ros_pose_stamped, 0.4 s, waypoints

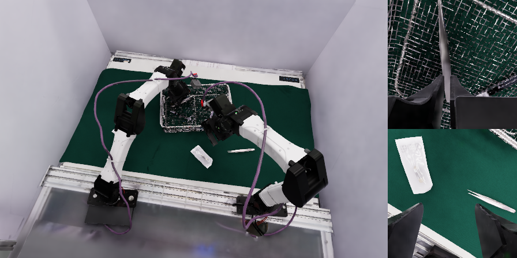R 242 -119 138, 31 23 -92, 60 -80 0, 62. L 487 78 29, 19 -30 -94, -86 -50 -1, 8. Camera -159 -41 932, 48 3 -88, 6 -100 0
right_pose: {position: {x: 0.2422, y: -0.1185, z: 0.1382}, orientation: {x: -0.929, y: -0.311, z: -0.188, w: 0.062}}
right_gripper: {position: 0.0624}
left_pose: {position: {x: 0.4869, y: 0.0780, z: 0.0287}, orientation: {x: 0.852, y: -0.492, z: 0.158, w: 0.085}}
left_gripper: {position: 0.0082}

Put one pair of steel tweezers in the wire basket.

right_pose: {position: {x: 0.2420, y: -0.1186, z: 0.1384}, orientation: {x: -0.929, y: -0.312, z: -0.188, w: 0.062}}
right_gripper: {position: 0.0622}
left_pose: {position: {x: 0.4873, y: 0.0704, z: 0.0253}, orientation: {x: 0.845, y: -0.497, z: 0.169, w: 0.104}}
left_gripper: {position: 0.0000}
